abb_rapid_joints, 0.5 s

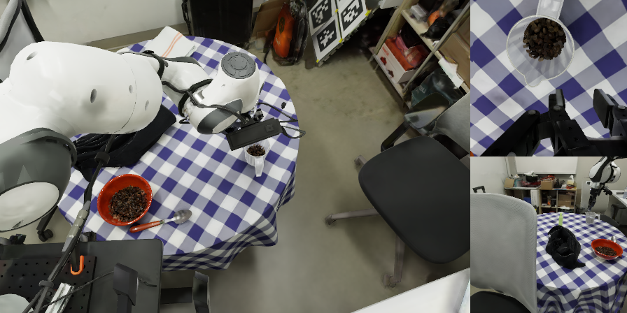R joints -51 53 3 -87 6 147 -70, 493 -544 145, 16 -4 -99, -28 96 -8, 35. Camera 11 -503 921, 46 -2 -89, -5 -100 0
MoveAbsJ [-51.4,52.7,2.8,-87.1,6.0,147.1,-70.5], vmax, fine, tool0;
g_MoveTo 35.3;

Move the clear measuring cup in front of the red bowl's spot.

MoveAbsJ [-47.8,52.8,-1.9,-87.7,2.0,146.0,-67.6], vmax, fine, tool0;
g_MoveTo 36.2;
